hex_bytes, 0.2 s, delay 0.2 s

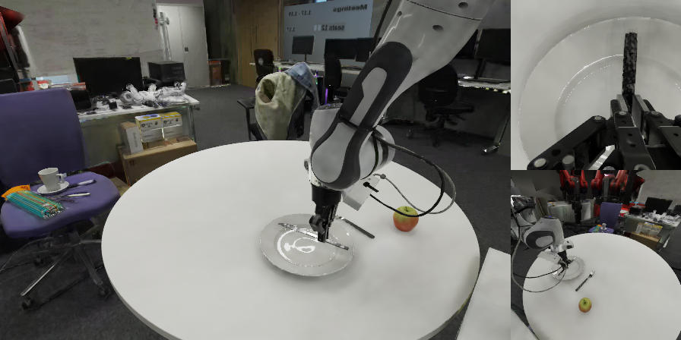R 165 487 606, 2 100 -1, -59 0 -81, 11. Camera 549, -1 43 90, 100 2 0

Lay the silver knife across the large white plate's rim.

8027FD828800800800FFF
